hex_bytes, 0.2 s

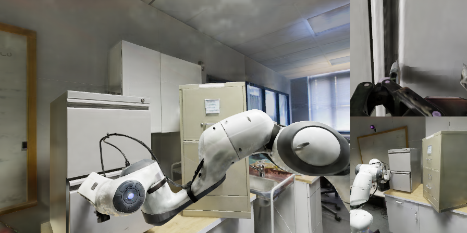R -310 279 656, -58 32 75, 22 95 -24, 88. Camera 552, 0 -3 100, 100 3 0

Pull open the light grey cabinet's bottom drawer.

80A81678B7F98047F8000
